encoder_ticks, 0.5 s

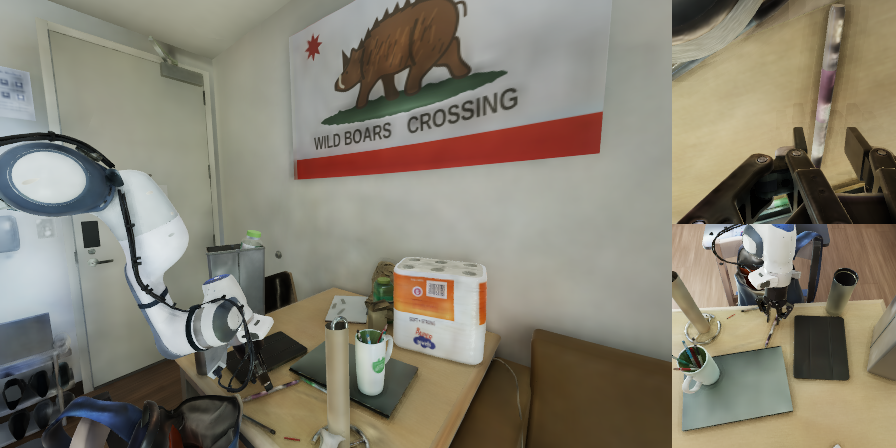R joints 2 37 -4 -119 -41 173 58, 632 9 37, 31 -11 -95, 36 93 1, 35. Camera 230 -623 568, 74 66 -11, 66 -75 -2
2065,2469,2005,689,1586,4018,2703,35

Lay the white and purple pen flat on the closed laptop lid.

2057,2502,2014,710,1589,4018,2692,35
